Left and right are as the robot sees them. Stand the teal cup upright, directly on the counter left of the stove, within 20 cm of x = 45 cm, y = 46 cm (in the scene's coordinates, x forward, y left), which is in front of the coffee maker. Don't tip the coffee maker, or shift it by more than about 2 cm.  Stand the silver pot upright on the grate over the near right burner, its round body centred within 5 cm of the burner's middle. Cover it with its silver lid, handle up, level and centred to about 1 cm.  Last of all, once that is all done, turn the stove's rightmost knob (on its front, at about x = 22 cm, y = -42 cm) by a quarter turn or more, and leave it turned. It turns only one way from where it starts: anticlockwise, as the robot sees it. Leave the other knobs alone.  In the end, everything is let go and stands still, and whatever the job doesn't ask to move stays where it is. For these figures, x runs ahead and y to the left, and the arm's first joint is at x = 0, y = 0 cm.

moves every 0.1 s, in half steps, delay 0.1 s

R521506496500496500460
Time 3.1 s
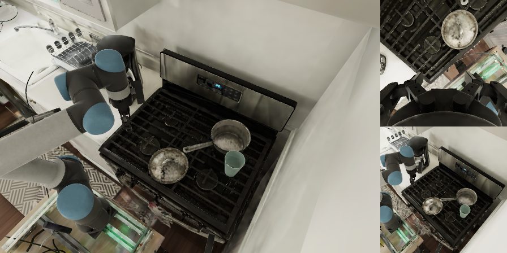C555 R438681379497600500525500403085

R542514495498492500460
R585526487498482498460
R622540483497474497490
R662552478495466495462
R690562471495458495476
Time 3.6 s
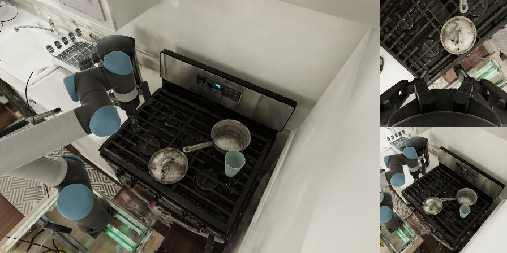C555 R447683378498600499531500405054

R709568469493454494491
R722572466493452494493
R726574465493452494500
R730574465493452492500
R731574464495452493500
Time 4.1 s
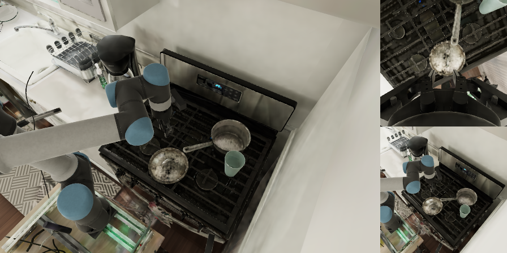C555 R477693374501600496552496415038

R731576464495450493500
R731576464493450494500
R730576465493450494500
R716572466493454494500
R703568470495458495500
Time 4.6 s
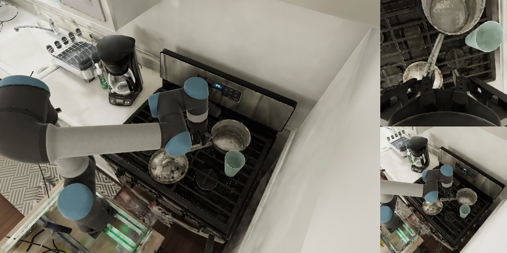C555 R512703370506600494572491431038

R665556474495466495500
R633546479497472497500
R587532484497482497500
R553520489498488500500
R528512494498494500500
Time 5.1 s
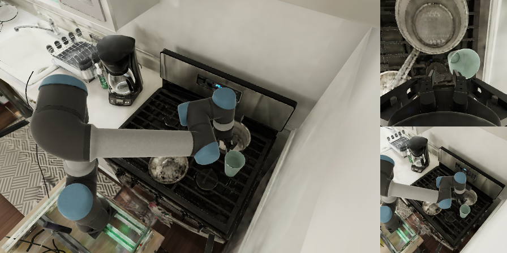C555 R535711366510599494582488445038

R513508495
R507506497
R503504497
R502504498
hold
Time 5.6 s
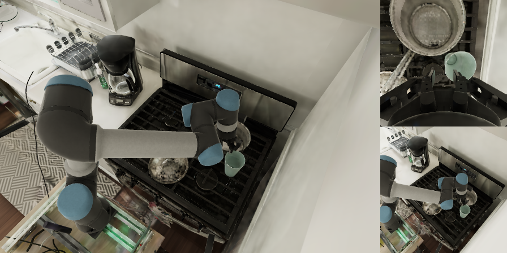C555 R538712366510599493584488446038

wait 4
R503522497
R508546491
R510574490
R511598488
R508600490
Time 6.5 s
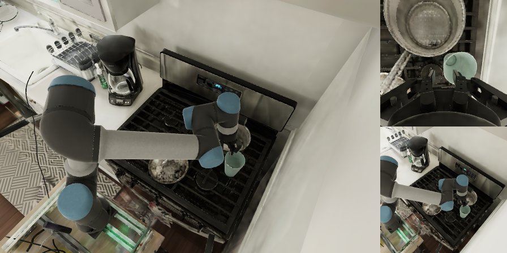C555 R539716365511599493583487446038

R508596491
R503572495
R501550496
R498530498502500502462
R496518499502500502462
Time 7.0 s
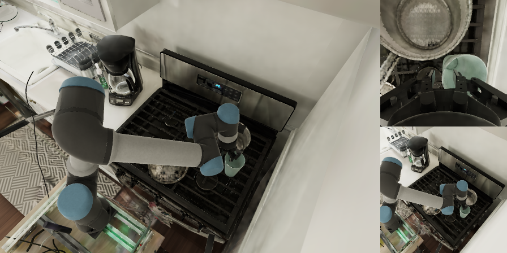C555 R541728364511599493583487446038

R496512499502500502462
R496508501
R496504501500500500471
R498500502500500500485
R498496502
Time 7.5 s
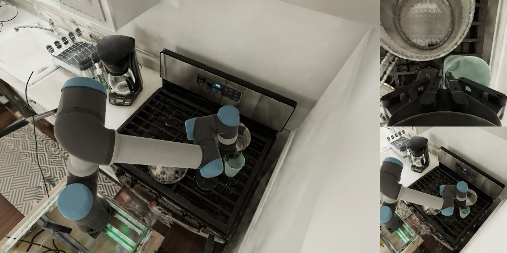C555 R541730364510599494583488446004

R498496502
R498472502
R498450502
R498406502
R500366500
R502334500
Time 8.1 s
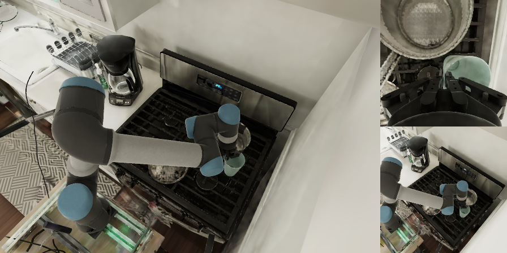C555 R540726364509599493584489446004

R502314500
R502326500
R502344500
R500386500
R500422502
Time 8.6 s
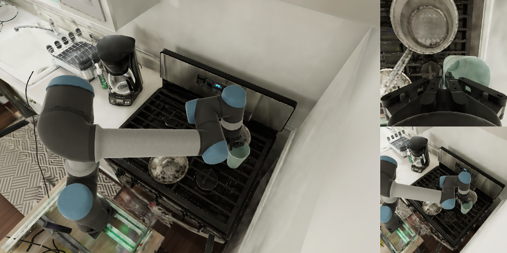C555 R541703364509599493584489446004

R500450502
R500468500
R500476500
R500482500
R500484500
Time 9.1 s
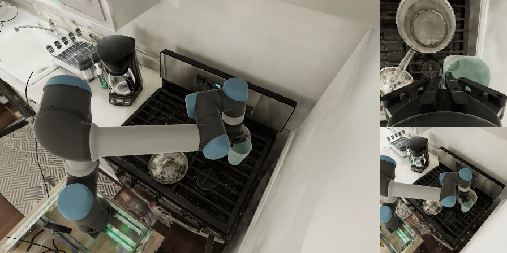C555 R540697364509599493584489446004

R500488500
R500494502
hold
hold
hold
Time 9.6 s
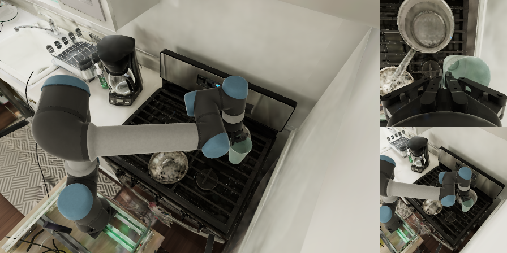C555 R541695364510599494583488446004

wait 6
R500504498
R482504508
R461504518
R422502539
R388498554
R353496573
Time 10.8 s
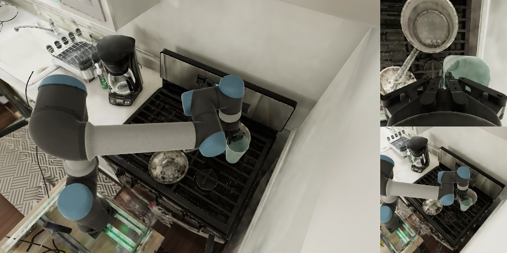C555 R536696366510599493583488446004

R326494585
R310494592
R299494596
R295496599
R293496599
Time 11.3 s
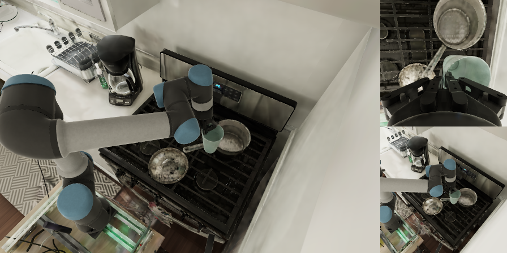C555 R511696379510599493583488446004

R292496601
R290496600
R290496600
R291496598
R291498598
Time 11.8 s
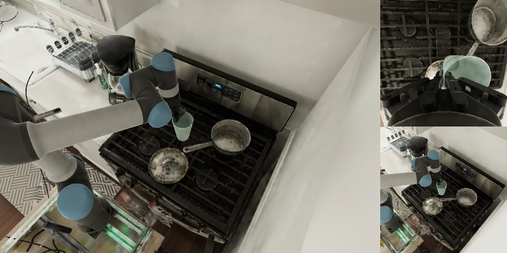C555 R481696394510599493583488446004

R291500598
R291504598
R291508598
R291512598
R291516596
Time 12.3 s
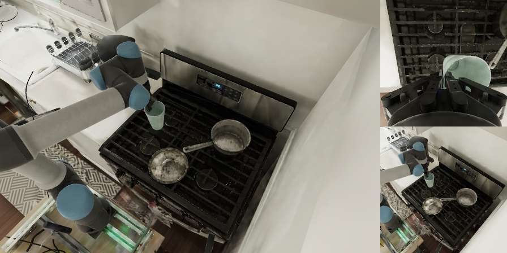C555 R450696410510599493583488446004

R291522596
R293524599
R293526599
R292528601
R294532601
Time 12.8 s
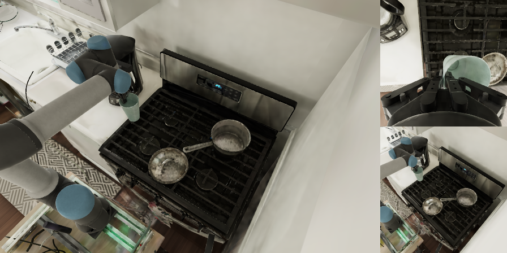C555 R419700425510599493583488446004

R294538601
R312558593
R328576586
R360608570
R387632558
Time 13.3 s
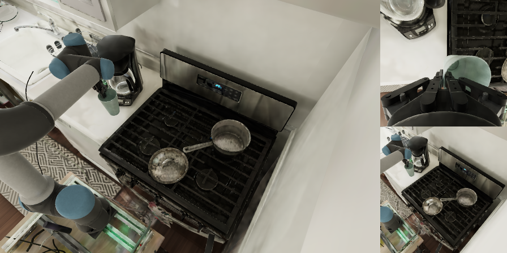C555 R390708439510599493583487446004

R420646540
R447652526
R468632514
R482610506
R491584502
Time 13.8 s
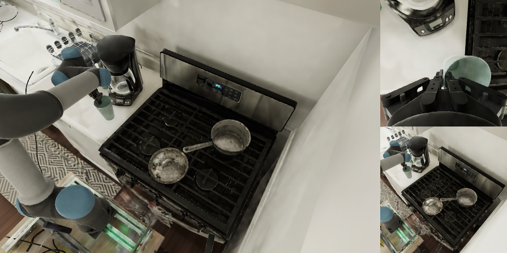C555 R379728445510599493583488446004

R496564501
R496542499
R498526500
R498514500500500500534
R498508500500500500534
